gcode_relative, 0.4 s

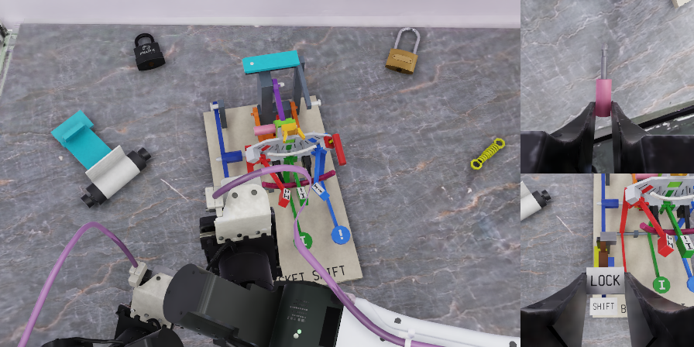R 226 42 229, 90 15 -41, 17 -99 0, 33. L 108 167 57, 56 -20 -80, -33 -95 1, 13. Camera 5 6 868, 42 1 -91, 0 -100 -1

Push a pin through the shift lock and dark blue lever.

T1 G91 G1 X0.8 Y12.2 Z-23.7 A-0.1 B0.1 C0.1 S0.0
T2 G91 G1 X12.5 Y21.6 Z-0.2 A-2.5 B1.5 C-5.2 S0.0
